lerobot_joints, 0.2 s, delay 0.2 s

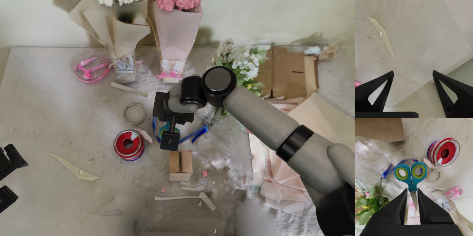R joints -67 22 -65 -73 -31 -39 -66, 497 -12 160, 7 10 -99, 15 98 11, 23. L joints -55 82 -64 -89 -31 -45 -51, 352 421 136, 0 1 -100, -67 75 1, 88. Camera 265 -4 764, 35 -4 -93, -3 -100 3
{"right_j1.pos": -67.3, "right_j2.pos": 21.9, "right_j3.pos": -65.0, "right_j4.pos": -72.7, "right_j5.pos": -30.8, "right_j6.pos": -39.1, "right_j7.pos": -66.4, "right_grip.pos": 26, "left_j1.pos": -55.2, "left_j2.pos": 82.1, "left_j3.pos": -63.9, "left_j4.pos": -88.8, "left_j5.pos": -31.1, "left_j6.pos": -45.1, "left_j7.pos": -50.9, "left_grip.pos": 98}

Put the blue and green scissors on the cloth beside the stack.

{"right_j1.pos": -63.3, "right_j2.pos": 8.6, "right_j3.pos": -69.5, "right_j4.pos": -76.0, "right_j5.pos": -32.3, "right_j6.pos": -13.0, "right_j7.pos": -66.8, "right_grip.pos": 0, "left_j1.pos": -55.2, "left_j2.pos": 82.1, "left_j3.pos": -63.9, "left_j4.pos": -88.8, "left_j5.pos": -31.1, "left_j6.pos": -45.1, "left_j7.pos": -50.9, "left_grip.pos": 100}
